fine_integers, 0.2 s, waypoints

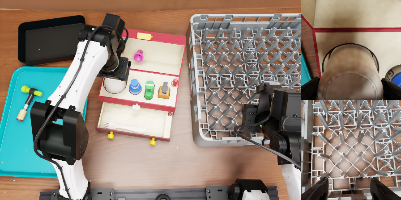R 236 -266 215, 55 -3 -83, -6 -100 0, 41. L 393 145 140, 7 -1 -100, -19 -98 0, 62. Camera 32 36 907, 33 -1 -94, -2 -100 1
23578,-26571,21533,29925,-922,9033,4112,39261,14462,14022,31205,-2919,1146,6244

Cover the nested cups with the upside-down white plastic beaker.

23575,-26566,21531,29915,-915,9026,4190,38975,14570,13485,31209,-2808,809,6016
